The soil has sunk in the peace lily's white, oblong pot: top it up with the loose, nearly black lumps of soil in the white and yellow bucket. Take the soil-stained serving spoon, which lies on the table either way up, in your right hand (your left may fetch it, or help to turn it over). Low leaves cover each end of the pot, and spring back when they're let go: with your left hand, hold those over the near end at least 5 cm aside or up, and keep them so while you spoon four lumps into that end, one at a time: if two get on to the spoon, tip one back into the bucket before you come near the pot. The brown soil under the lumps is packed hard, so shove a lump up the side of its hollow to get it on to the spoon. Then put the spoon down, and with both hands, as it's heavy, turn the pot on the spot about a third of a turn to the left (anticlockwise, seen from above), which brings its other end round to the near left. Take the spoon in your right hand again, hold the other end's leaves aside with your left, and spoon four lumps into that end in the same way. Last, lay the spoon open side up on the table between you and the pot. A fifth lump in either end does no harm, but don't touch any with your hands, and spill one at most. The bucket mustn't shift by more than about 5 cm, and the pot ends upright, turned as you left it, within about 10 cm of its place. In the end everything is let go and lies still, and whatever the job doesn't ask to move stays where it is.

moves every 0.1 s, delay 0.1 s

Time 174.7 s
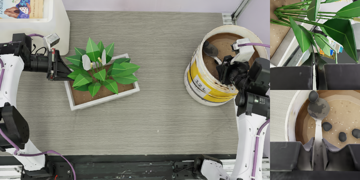C572 R586699346482551584598501520015 L455708337593536510537407495000

R500484497513496511490
R500482497513495505490
R501483497512495501490
R503485496511496499490
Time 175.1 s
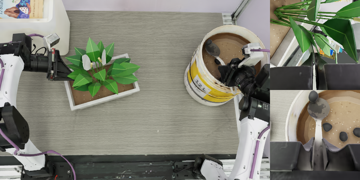C572 R587698345478543588597511519015 L455708337593536510537407495000

R504488495510496498490
R503489496509496498490
R501491498508496498490
R500493499507496497490
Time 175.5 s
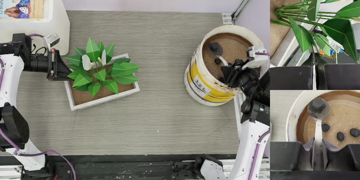C572 R589696344477539589597511520015 L455708337593536510537407495000

R499494499506496497490
R499494499506497497490
R499494499506497497490
R500494499505497497490
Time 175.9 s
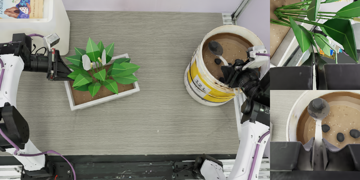C572 R589696344476538590597511521015 L455708337593536510537407495000

R500495500504498498490
R500497501
hold
hold
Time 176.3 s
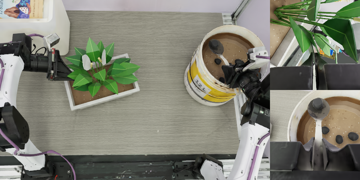C572 R589694344475534591597507524015 L455708337593536510537407495000

hold
hold
R497487485501501499490
R493472471503503497490
R483472461504505497490
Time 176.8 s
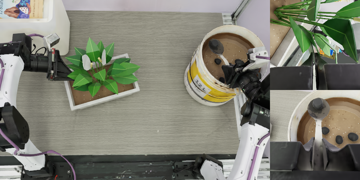C572 R589693343476533591597507524015 L455708337593536510537407495000

R474478459504507498490
R474490466501508500490
R472510471496510503490
R475522475493513505490
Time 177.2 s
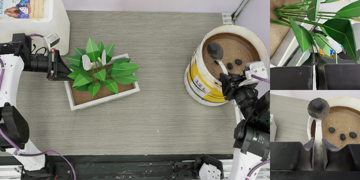C572 R579681331478523595597497523015 L455708337593536510537407495000

R481526479492515505490
R482523479494517505490
R484519480497519504490
R486519483497519504490
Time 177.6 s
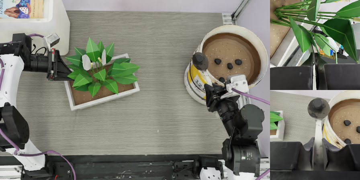C572 R567686323479524595598499522015 L455708337593536510537407495000

R486521485497518504490
R490518488498519504490
R487519489498518503490
R493515492499517503490
